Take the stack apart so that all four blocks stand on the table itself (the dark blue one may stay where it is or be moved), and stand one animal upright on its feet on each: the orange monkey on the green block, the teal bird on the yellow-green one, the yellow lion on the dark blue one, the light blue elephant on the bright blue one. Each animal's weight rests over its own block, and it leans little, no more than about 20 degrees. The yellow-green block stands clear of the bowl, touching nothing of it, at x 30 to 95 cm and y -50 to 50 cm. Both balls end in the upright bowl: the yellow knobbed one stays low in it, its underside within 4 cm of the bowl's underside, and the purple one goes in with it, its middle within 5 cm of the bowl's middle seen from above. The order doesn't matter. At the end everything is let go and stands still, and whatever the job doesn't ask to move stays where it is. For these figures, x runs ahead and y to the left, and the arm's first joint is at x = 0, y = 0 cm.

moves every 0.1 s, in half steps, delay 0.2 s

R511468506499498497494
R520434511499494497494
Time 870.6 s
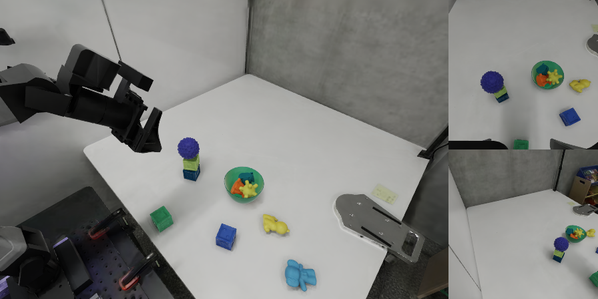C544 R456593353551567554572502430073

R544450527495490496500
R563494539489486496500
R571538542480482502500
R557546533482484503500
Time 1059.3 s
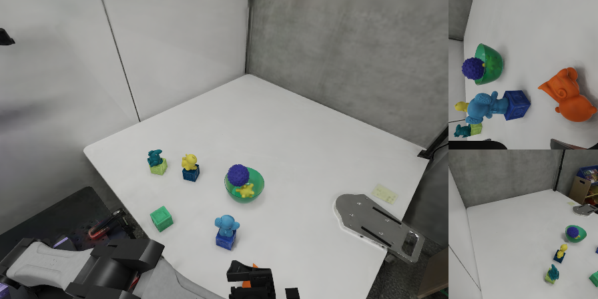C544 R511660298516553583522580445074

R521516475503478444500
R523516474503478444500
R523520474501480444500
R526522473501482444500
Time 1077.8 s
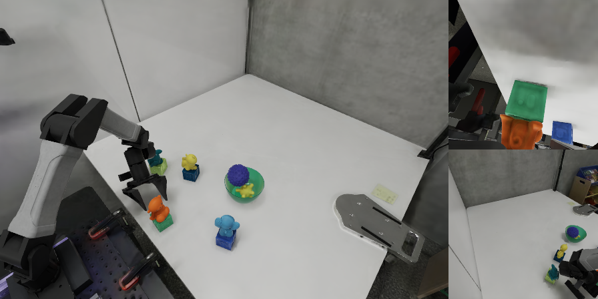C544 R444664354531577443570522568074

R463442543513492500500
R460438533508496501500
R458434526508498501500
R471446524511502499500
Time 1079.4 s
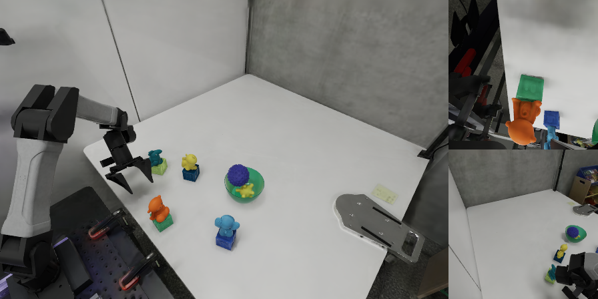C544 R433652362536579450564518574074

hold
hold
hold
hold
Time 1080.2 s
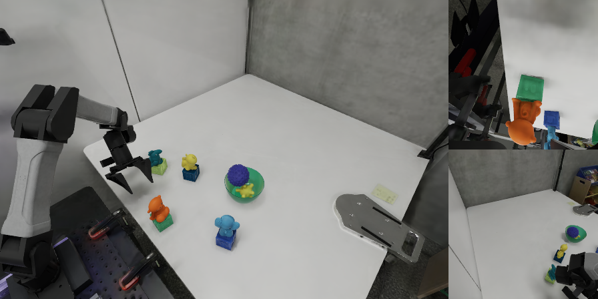C544 R433652362536579450564518574074

hold
hold
hold
hold
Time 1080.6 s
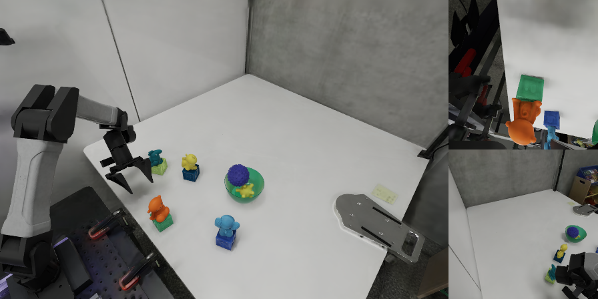C544 R433652362536579450564518574074

done
